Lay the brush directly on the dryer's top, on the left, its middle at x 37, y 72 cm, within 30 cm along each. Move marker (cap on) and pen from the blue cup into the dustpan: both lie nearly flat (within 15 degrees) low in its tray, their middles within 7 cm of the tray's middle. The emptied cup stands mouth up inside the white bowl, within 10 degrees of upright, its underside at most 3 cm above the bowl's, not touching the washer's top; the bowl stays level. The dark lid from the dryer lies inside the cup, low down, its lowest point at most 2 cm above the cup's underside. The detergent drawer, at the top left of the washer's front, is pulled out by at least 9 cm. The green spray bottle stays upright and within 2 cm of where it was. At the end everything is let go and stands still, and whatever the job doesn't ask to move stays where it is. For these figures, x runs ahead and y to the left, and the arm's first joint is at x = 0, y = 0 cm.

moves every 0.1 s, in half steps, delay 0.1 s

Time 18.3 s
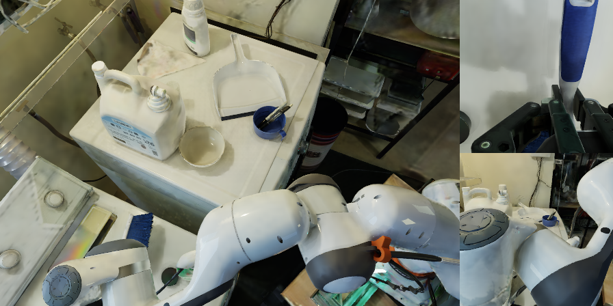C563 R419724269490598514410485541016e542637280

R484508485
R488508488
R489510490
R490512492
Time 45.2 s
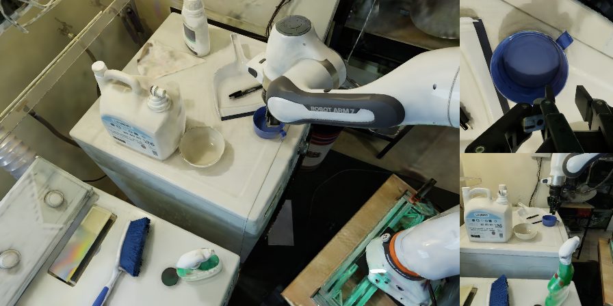C563 R529686372500600503499503400030e608579289

R508490483504508498500
R508492488504508498500
R505492491504506498500
R506494493
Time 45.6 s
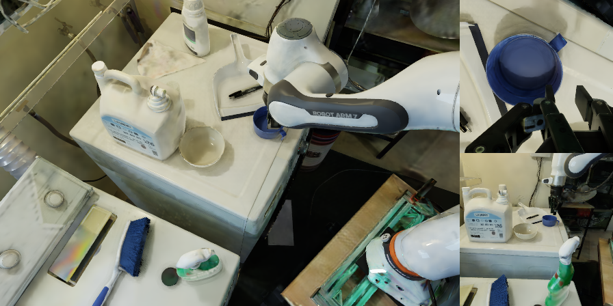C563 R530686371500600504497504400030e608579287

R504494494
R504494494
R504492494
R503494497
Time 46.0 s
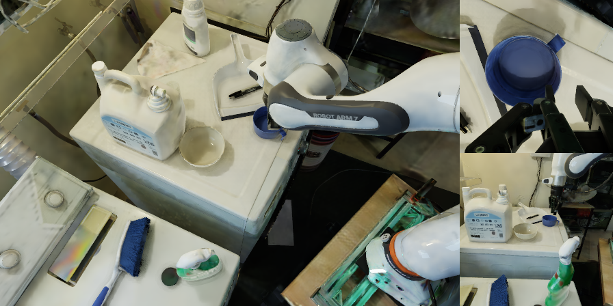C563 R530686370501600505496505400030e609579286

R504496500
R503500501
hold
hold
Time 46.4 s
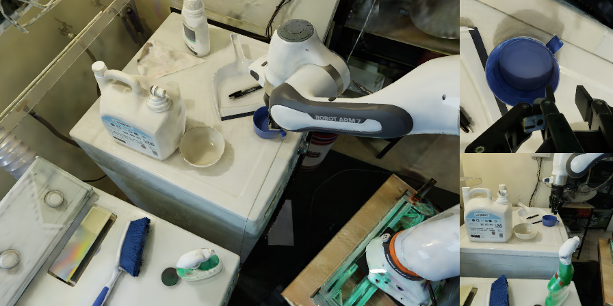C563 R530685370501600505495505400030e609579285

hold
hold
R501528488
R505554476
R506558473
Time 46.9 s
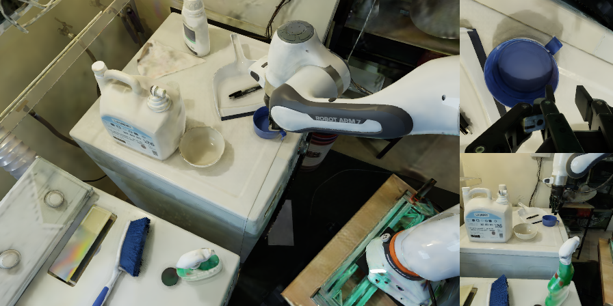C563 R531688369501600505495505400030e609579285

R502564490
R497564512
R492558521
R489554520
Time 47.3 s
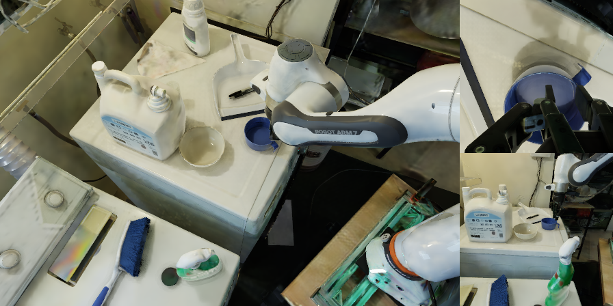C563 R532696367501600506495506400030e608579287

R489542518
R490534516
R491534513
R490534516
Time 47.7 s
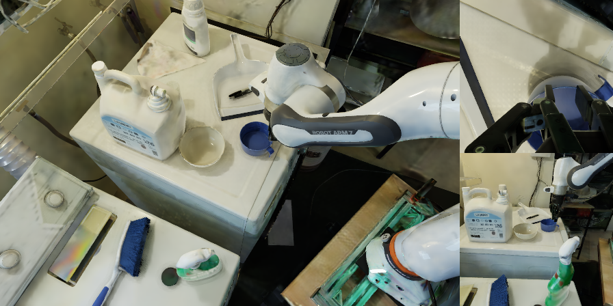C563 R532697368501600507495507400030e608579289

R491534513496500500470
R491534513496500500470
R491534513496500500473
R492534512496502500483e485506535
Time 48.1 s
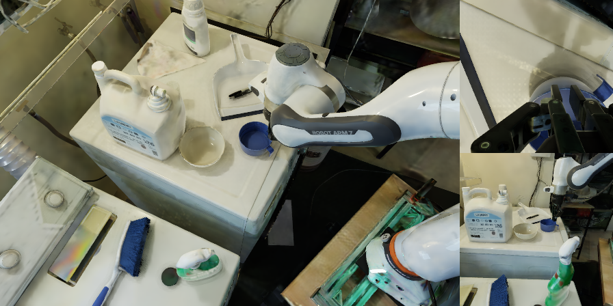C563 R531697368501600507496507400007e607579289

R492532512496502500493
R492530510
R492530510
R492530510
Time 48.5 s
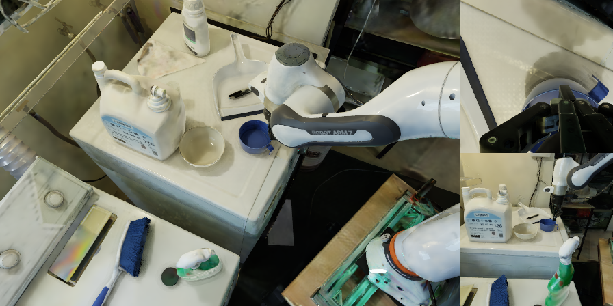C563 R531697369501600507495507400000e608579289

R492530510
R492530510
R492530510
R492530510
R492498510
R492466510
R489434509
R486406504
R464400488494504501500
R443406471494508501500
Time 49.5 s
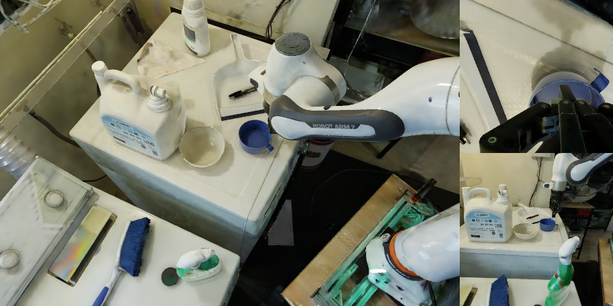C563 R530688371501600508494508400000e608579287

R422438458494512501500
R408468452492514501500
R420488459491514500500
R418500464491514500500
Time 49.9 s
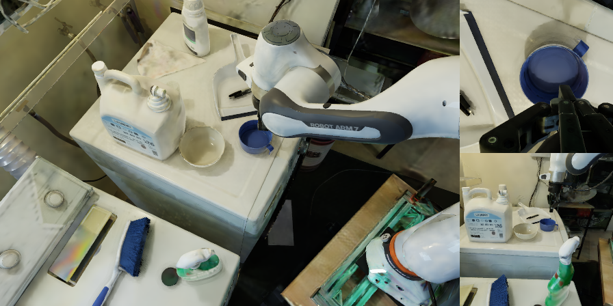C563 R519680364500600508488508401000e608579286

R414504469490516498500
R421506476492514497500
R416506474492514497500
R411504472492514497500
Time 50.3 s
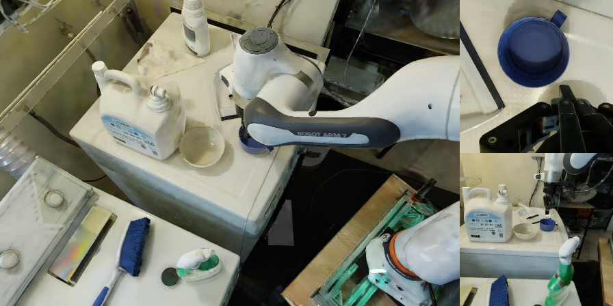C563 R509681359500600508481507402000e604580289

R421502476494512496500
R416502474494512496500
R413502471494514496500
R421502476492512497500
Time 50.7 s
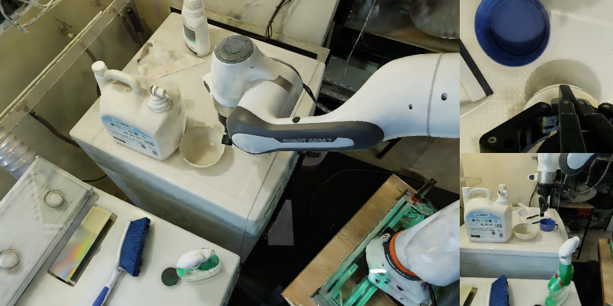C563 R498681355500600508474508404000e600582294

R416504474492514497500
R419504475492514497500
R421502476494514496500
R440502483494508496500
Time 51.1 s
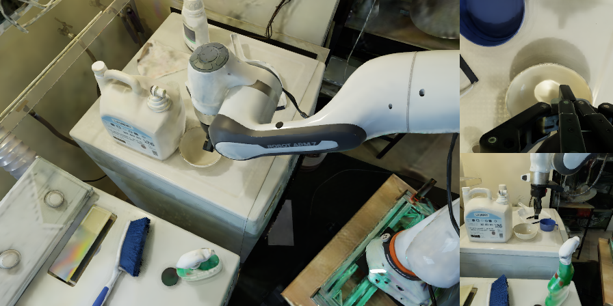C563 R488682350500600508468507406000e595584299

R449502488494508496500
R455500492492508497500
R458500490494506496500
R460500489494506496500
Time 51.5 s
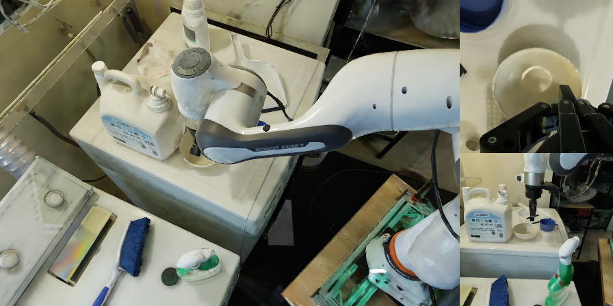C563 R482682348500600507464507407000e591586302

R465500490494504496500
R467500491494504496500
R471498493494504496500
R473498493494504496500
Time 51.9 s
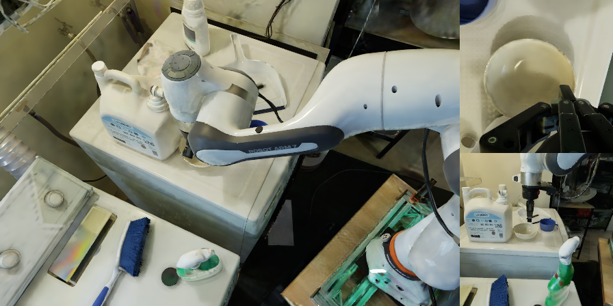C563 R478682347501600507463507408000e588588303

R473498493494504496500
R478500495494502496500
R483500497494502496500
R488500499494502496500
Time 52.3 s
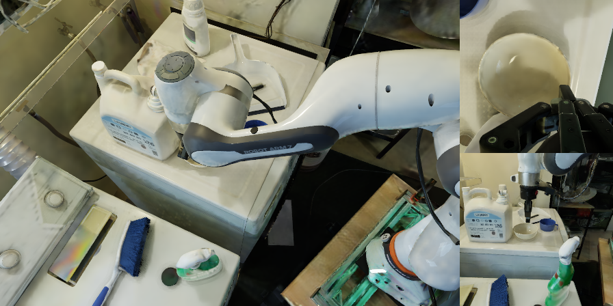C563 R476682346501600507461506408000e587589304

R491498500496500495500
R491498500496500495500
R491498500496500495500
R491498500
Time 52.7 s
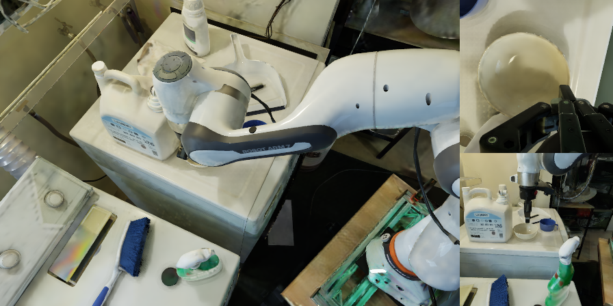C563 R475682345502600506461506408000e586590305

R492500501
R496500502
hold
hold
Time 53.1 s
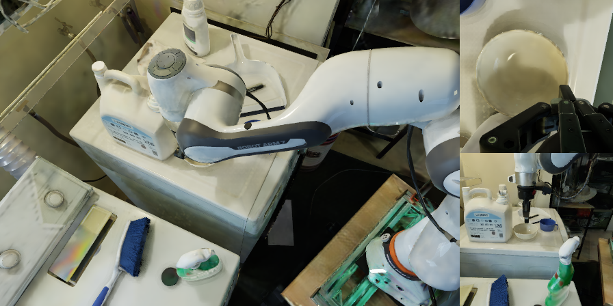C563 R474682346503600504461505408000e585591306

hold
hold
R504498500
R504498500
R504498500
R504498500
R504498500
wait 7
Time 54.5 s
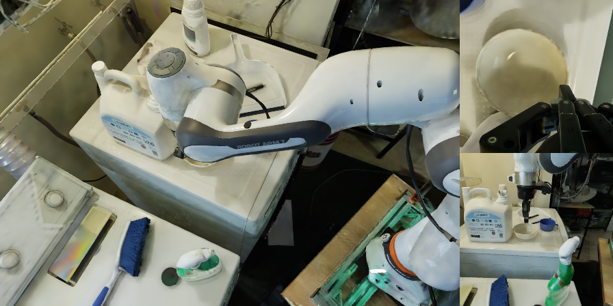C563 R474682346502600504461505408000e585591306

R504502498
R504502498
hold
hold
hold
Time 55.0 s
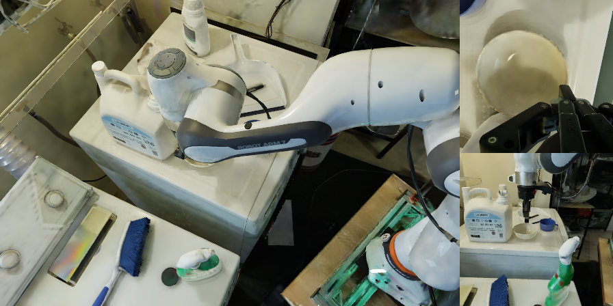C563 R475682345503600505461505408000e585590306

hold
hold
R526502510498500501514
R556502517498500501510
R573502522499500503507
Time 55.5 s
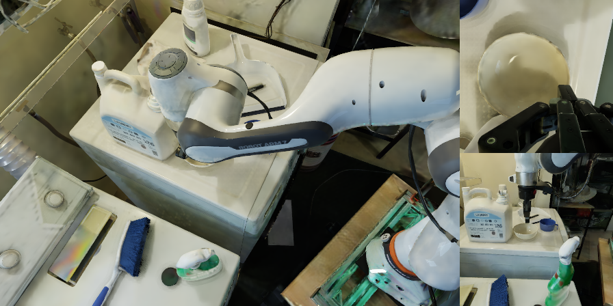C563 R478682347504600505460506408012e587589305

R584500521498498505509
R588500520498496505509
R586500516498496505510
R586502516501496506512
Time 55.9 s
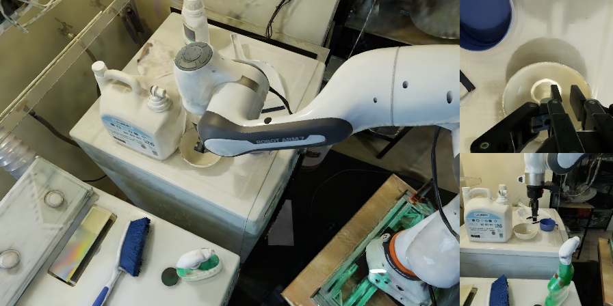C563 R491683351506600504460506409020e594585301

R584504517499496507509
R578506517499498507510
R556504512500498509500
R544504509500496509500
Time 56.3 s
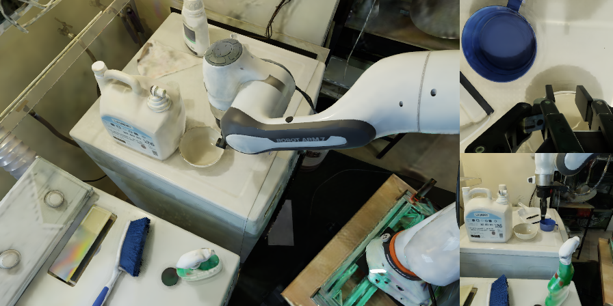C563 R504684354506600505460507409030e600582295

R534504507500496509500
R529506507499496507500
R524504509499496507500
R517504508499496507500
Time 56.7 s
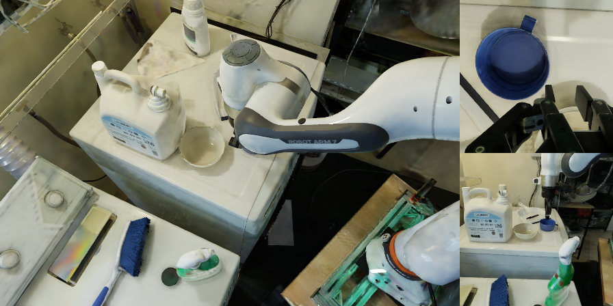C563 R511685355506600505460507409030e603581291

R512502508498496510500
R508502507498496510500
R508500507498496510500
R505500506500498509500
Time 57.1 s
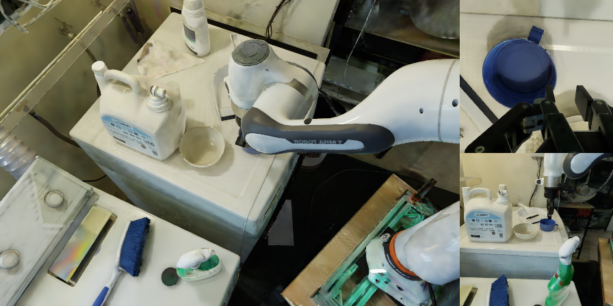C563 R514686356506600505460507408030e604580289

R502500505499498507500
R497498503499496507500
R491498504499496507500
R488498503498496510500
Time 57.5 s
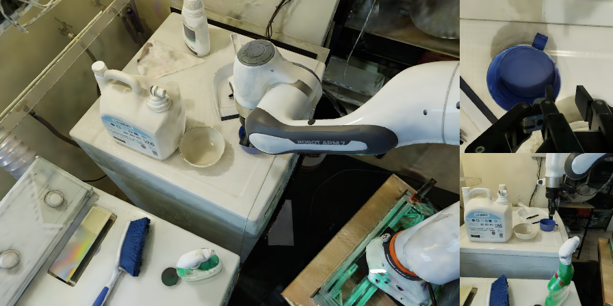C563 R516686356506600505460507409030e605580288

R486498504498496510500
R486496504498496510500
R486496504499498507500
R490496502499498507500
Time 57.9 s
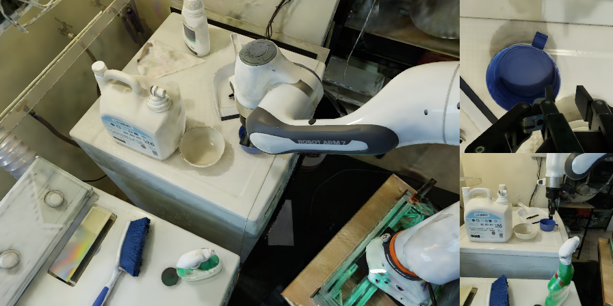C563 R515686357504600505461506408030e605580288

R492498501
R496500500
hold
hold
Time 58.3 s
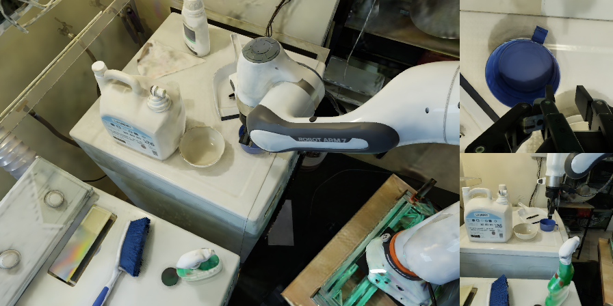C563 R515686357502600504461505408030e605580288

hold
R499528487
R498556477
R499558474
R499564487
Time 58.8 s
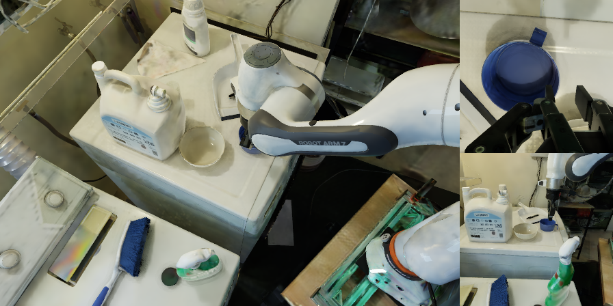C563 R515690355501600505462505408030e605580288

R498564505
R493560514
R492556517
R492544517
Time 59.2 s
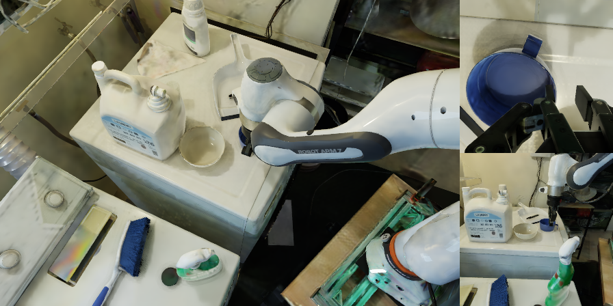C563 R516698355500600504462504407030e604580290

R492534517
R491522515
R491514515503504497500
R491510515503504497470
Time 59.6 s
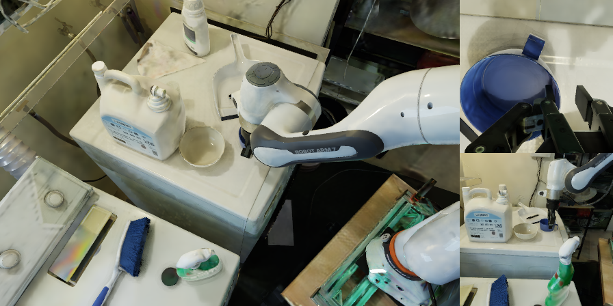C563 R516701355500600503462503407030e603581292

R491508515503502497470
R491508515503502497473
R491508515503502497483
R491508513503502497493
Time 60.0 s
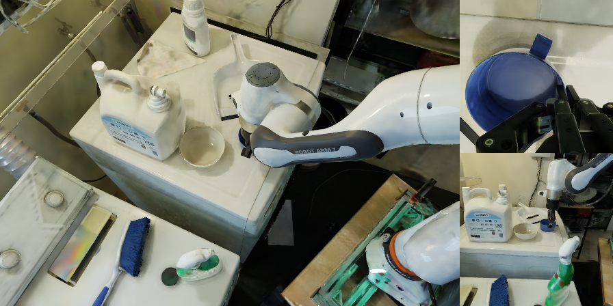C563 R516701356500600504462504407003e603581292

R492510512
R492510510
R490508507
R493508503
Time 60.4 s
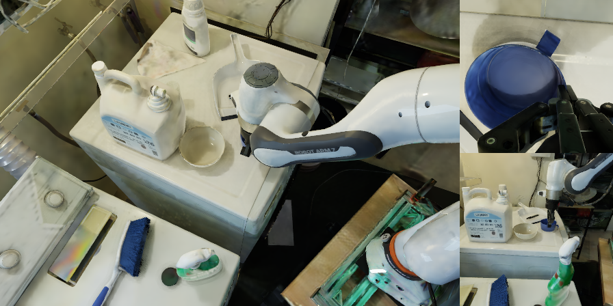C563 R515701357501600506462506408003e602581293

R496508500
R498508496
R502508495
R502478495
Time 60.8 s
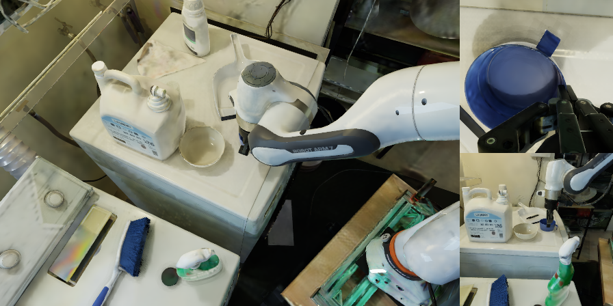C563 R514701358501600506461506408003e602581294

R502446495
R501414493
R499388492
R478384481
R460388470
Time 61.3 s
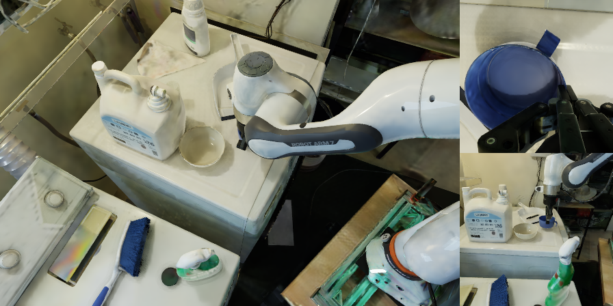C563 R512692359502600506460506408003e602581293

R440418459
R424448453
R433470458
R428486462
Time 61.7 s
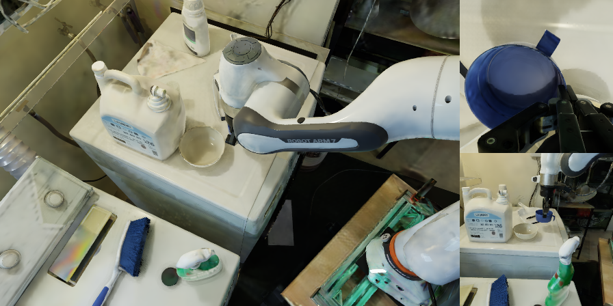C563 R502683354501600506461506408003e601581293

R422490469
R433490473
R428488471
R429486473
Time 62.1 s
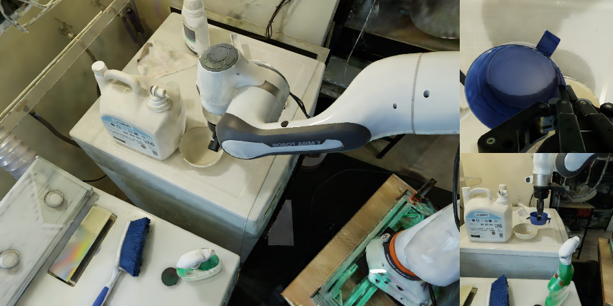C563 R492684351501600505461505408003e596584298

R431484474
R451484478
R458482479
R465482481
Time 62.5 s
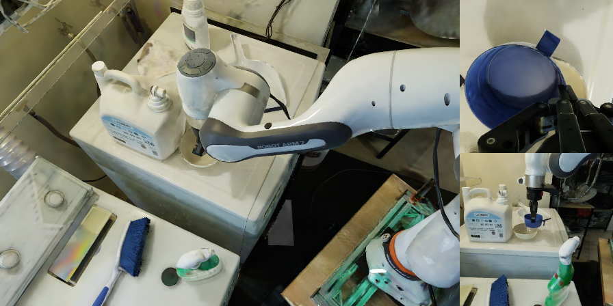C563 R483685349501600505461505408003e591587303

R467480480
R471480480
R476478480
R478478481
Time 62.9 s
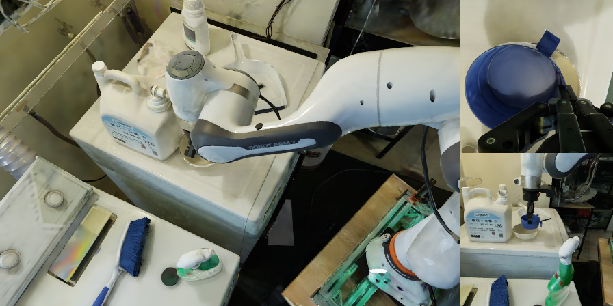C563 R479685348501600505461504408003e588589305

R481478482
R481478482
R483478481
R488478483
